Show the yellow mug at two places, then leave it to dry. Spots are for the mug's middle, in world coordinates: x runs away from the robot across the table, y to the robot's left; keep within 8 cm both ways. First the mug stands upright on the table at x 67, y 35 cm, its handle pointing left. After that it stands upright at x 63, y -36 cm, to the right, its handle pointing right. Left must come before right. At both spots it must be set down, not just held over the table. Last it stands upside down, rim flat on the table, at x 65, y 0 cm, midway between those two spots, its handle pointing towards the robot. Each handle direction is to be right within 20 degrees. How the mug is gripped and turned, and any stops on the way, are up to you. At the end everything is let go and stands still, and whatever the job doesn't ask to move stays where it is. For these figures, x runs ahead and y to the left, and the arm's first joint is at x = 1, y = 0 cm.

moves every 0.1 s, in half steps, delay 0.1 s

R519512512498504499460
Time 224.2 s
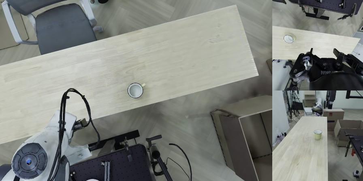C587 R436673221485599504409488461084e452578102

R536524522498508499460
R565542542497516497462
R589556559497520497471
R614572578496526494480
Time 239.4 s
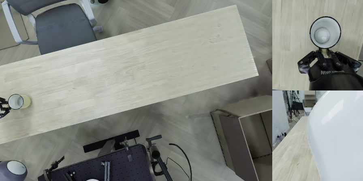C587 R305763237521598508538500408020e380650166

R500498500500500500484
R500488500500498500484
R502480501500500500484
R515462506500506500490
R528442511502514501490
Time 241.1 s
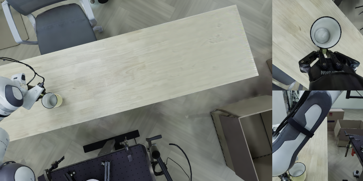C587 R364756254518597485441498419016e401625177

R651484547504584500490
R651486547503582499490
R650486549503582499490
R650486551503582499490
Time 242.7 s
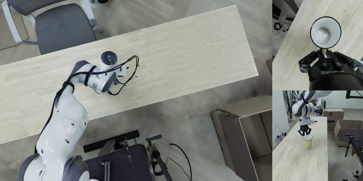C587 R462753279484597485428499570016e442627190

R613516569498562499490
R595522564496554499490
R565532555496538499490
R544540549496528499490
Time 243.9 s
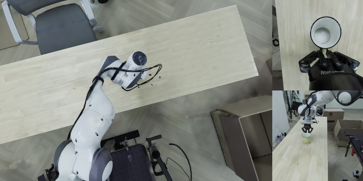C587 R489763289479597494472500596016e457648194

R493500519
R493500519
R495496519
R495496519
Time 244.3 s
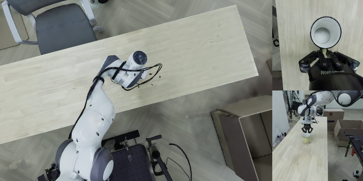C587 R489764289478597493471501596016e458649194

R498496516
R500496511
R502494505
R502494501
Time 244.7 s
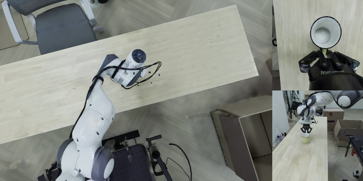C587 R488764291478597493470500596016e458651195

R503496499
R501496496
R501496498
R499496497
R499496497
R499496497
R499496497
R499496497
R499496497
R499496497
R499496497
R499496497
R499496497
R497496497
R497498497
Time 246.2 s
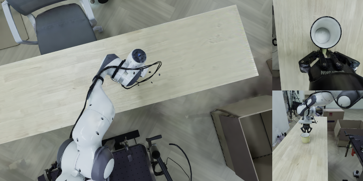C587 R489763292479597493471500596016e458651194

hold
hold
hold
hold
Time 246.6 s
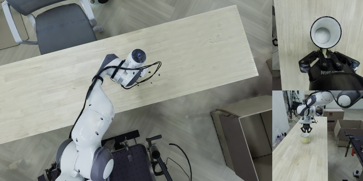C587 R488763291478597493471500596016e458651194

hold
hold
R503500503500500500528
R503500503500500500528
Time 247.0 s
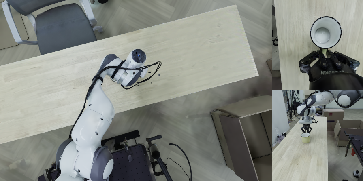C587 R488763291478597493471500596016e458650194

R501500503500500500528
R502502501500500500520
R501508498500500500512
R499512497
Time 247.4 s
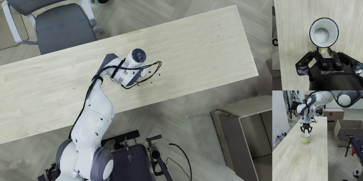C587 R488762292478597494471500596042e458650194

R497512497
R496512499
R494512500
R493510502
R491512501
R491512501
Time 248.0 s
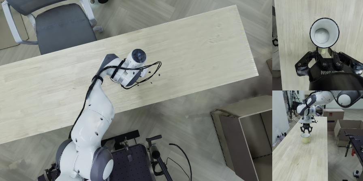C587 R488762291478597493471500596044e458650194

R493512502
R496510500
R497510501
R497510501
R497510501
R497508503
R499508504
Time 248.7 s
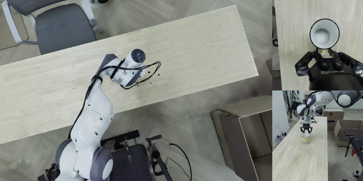C587 R487763291478597493471500596044e457650195

R499506504
R501506503
hold
hold
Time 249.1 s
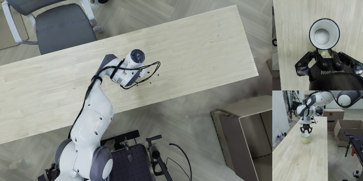C587 R487763291478597493471500596044e457650195

hold
hold
hold
R499498502500500500460
R499496502500500500460
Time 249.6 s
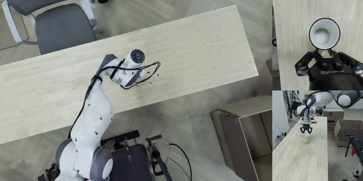C587 R487764291478597493471500596043e457650195

R499496502500500500460
R499496502500500500467
R499494502500500500476
R499494502500500500483
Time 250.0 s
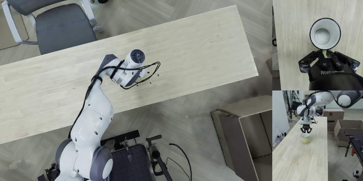C587 R487764291478597493471500596017e457650195

R499486502500500500483
R499476502500500500483
R494454498501502492490
R489432494503502486490
R475416482508508467490
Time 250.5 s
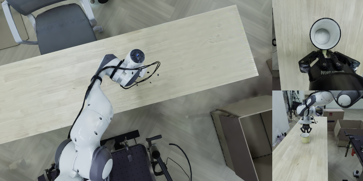C587 R487762293480598495471499596017e455649194

R462410464510512452490
R447412443510516435490
R436416426511518427490
R434426415511520421490
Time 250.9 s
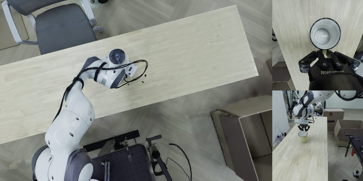C587 R482753295504600503476498597017e439637193

R442434411512520419490
R451442415510520418490
R461446427511520416490
R473454443512518413490
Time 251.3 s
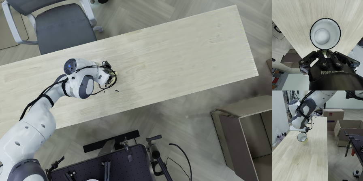C587 R471746287538592505485501599017e412629185

R478462455510518407490
R482470463508518407490
R480472473505516408490
R483480487504512416490
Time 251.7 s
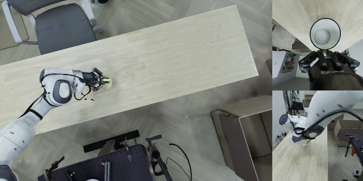C587 R461743276571570502496501600017e388642173

R488486498501510423490
R498494506500508438490
R503498510500506451490e526580523
R510500514500502466490e532544529
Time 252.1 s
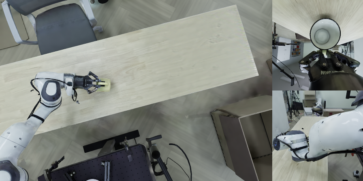C587 R456746271592540497503501600017e381663168

R511500517500502478490
R511498515500504489490
R511502511500504494490
R510502508e526490527
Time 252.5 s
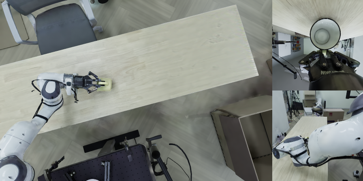C587 R456748272595530497503500600017e383668170

R509502505e521488523
R507502503
R506502500
R506502500
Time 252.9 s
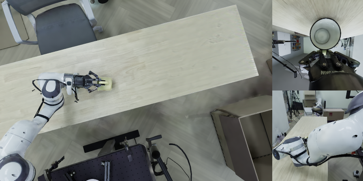C587 R456748273596528497503499600017e385668172

R504502500
R504502500
R504502500
R504502500
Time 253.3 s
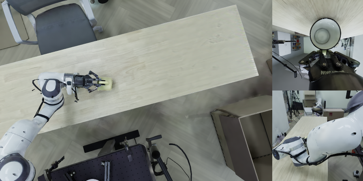C587 R456748273596527497503499600017e385668172

R503502497
R503502497
R501502496
R501502496
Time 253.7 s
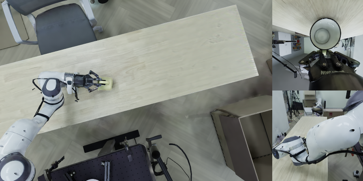C587 R457748274596528496504499600017e386667173

R501502496
R501502496
R501502496497500501514
R501502496497500501513
R501500496497500501513
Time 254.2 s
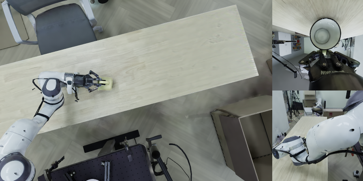C587 R457748273596528496504499600020e386667173

R500494500498500499506e507482509
R499490504500500511500e505454508
R497490503502500522500
R497490503503500542500
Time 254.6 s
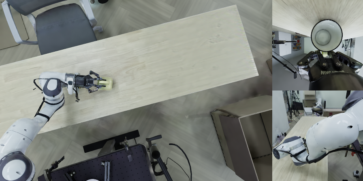C587 R457749273595530496504501600030e387664174

R498488499503500555500
R497490490501500571500
R496494483500500584500
R493496478499500592500
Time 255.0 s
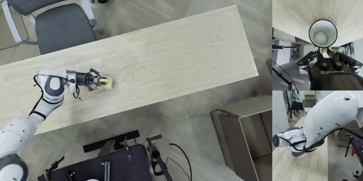C587 R457749276585552498504498600030e390651177

R491494473500500594500
R489494472500500596500
R487494473502500597500
R486494475503498598500
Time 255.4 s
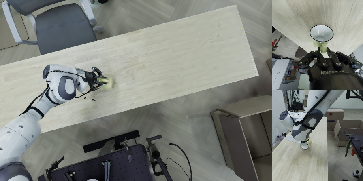C587 R457749276554584497505500600030e404629180

R490494477504498596500
R491496477506498592500
R495500479506498590500
R495506479506498590500
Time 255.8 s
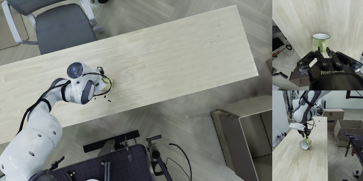C587 R455747276507600499506500600030e428615182

R495514474503498589500
R491518477503496589500
R490522486503498589500
R490528492502498591500
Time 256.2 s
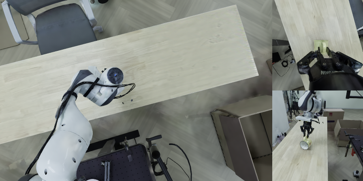C587 R455744274462592502505500600030e450613182

R491538496502500591500
R493548502502500591500
R493554506504500591500
R493556508503502582500
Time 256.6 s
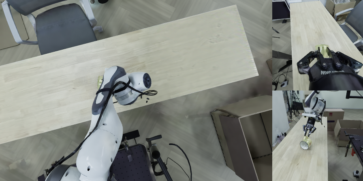C587 R454741272425566503504500600030e468622183

R492556510503502576500
R491558507501502565500
R489558506499500553500
R488558504497500535500
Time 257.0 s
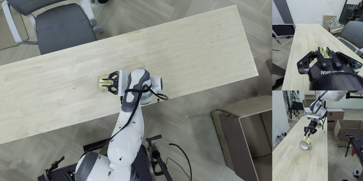C587 R455741273406535505505498600030e481641184

R487558501497500520500
R484558498495500509500
R483552494493500506500
R484546492492500503500
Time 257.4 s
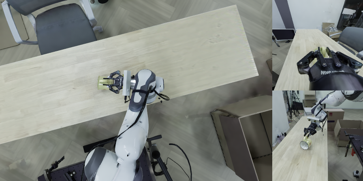C587 R455742275403525505505497600030e485651184

R485544488492500503500
R487542489490500503500
R491532490493500502500
R496518494
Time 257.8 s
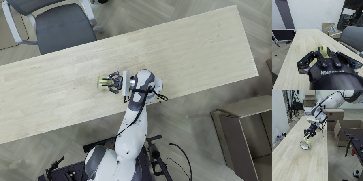C587 R453746274403523505505499600030e484655185

R500504500
R504494501
R504492501
R503494499
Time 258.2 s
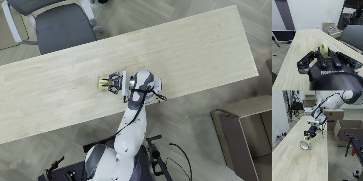C587 R453748274403523504505500600030e483657185

R501496496
R500498496
R500498496
R500498496
R500498496
R500498496
R500498496
R500498496
R499498497
hold
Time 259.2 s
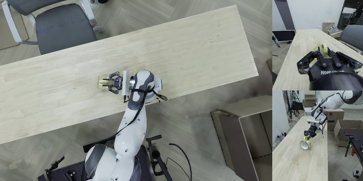C587 R453748274403523504505500600030e483657185

hold
hold
hold
hold
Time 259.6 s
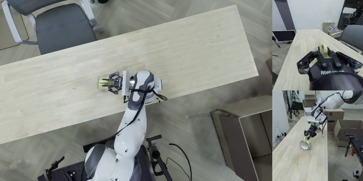C587 R453748273403523504504501600030e483656185

hold
R500502500500500500470
R500500500500500500470
R500500500500500500473
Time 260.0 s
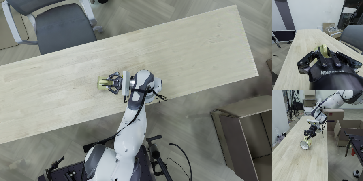C587 R453748273403523504504501600023e483656185

R500500500500500500482
R502488501500500500483
R500478500500500500483
R494458498500494496484
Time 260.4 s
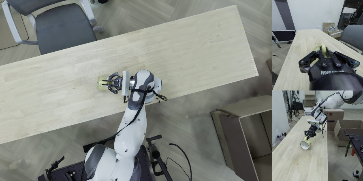C587 R453748273403523504504501600017e483655185

R489436496501490492490
R474432490502476479490
R458434482501462468490
R441450475504448456490
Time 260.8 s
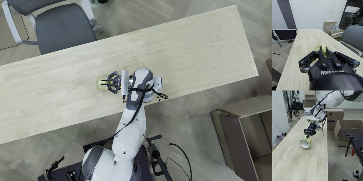C587 R452742273404528499499499600017e481650186

R430462471506440451490
R426476470509436448490
R429484468514436447490
R434494471520436448490
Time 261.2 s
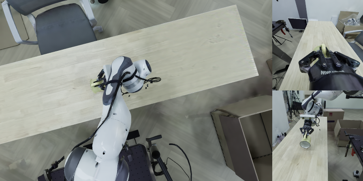C587 R442737269417550474470500595017e470640189

R440498471526436450490
R444500472530434454490
R445502470534434455490
R447504471539434459490
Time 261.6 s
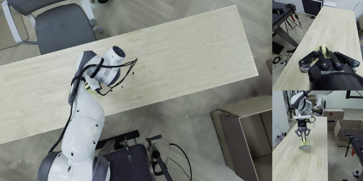C587 R431739266444572458441500581017e455631190

R445504470542434463490
R446504469545434466490
R446506469546432468490
R444508468549432474490
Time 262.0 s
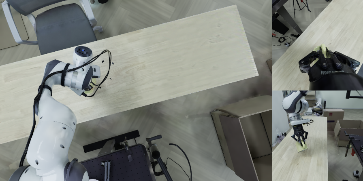C587 R421742263473588461418500557017e441619186

R443508470552432477490
R442512472554432482490
R442512472555432485490
R440514473555432491490
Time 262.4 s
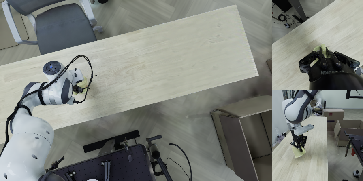C587 R412747259494598480404499528017e431610179

R438514476556430494490
R437514480554434499490
R437514485552436503490
R443518491545444504490
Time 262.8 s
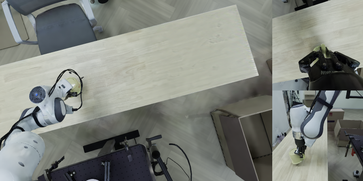C587 R403753255499600506400499496017e426605174

R448522497540450507490
R455528506532460506490
R460538515526470506490
R466540521518480505490
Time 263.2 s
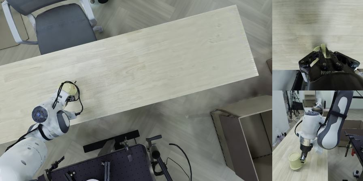C587 R398757251493597522403499474017e424606174

R471540525512486502490
R474532529510490502490
R475522533508490501490
R473512537508492501490
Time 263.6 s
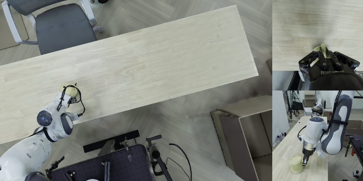C587 R397763249491597525404499470017e423610177

R474510535506492500490
R475508533506492500490
R475508533506492500490
R475508531506492500490
R475508531506492500490
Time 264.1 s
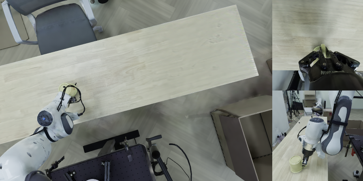C587 R397763250491596525405499470017e422611178

R479508528506494500490
R485506522
R492502514
R498502506
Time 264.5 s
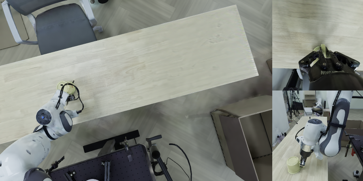C587 R394764253490596528406500467017e421613179

hold
R503502497
R504502495
R504502495
R504502495
R504502495
R502502494
R502502494
R502502494
R502502494
R502502494
R502502494
R502502494
R502502494
R502502494
R501502496498500499528
